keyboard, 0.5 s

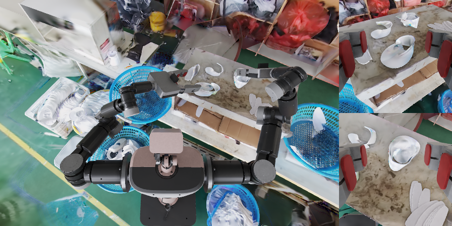R 454 832 710, 0 75 66, 100 0 0, 106. L 126 851 667, 75 45 48, 53 4 -85, 106. Camera 1028, 0 88 47, 100 0 0

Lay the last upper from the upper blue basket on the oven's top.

L> a140 r49 w11 i5 q14 x1
